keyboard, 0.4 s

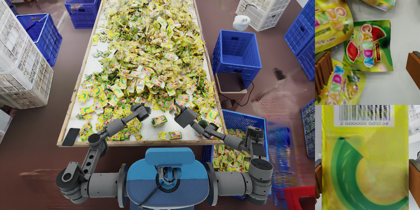R 109 1014 632, -76 -36 55, -53 83 -19, 55. L -109 1182 697, 5 91 42, 99 0 -13, 57. Camera 1238, 0 84 54, 100 0 0

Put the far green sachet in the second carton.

R> a1 r3 w1 q1 j2 x3 L> x1
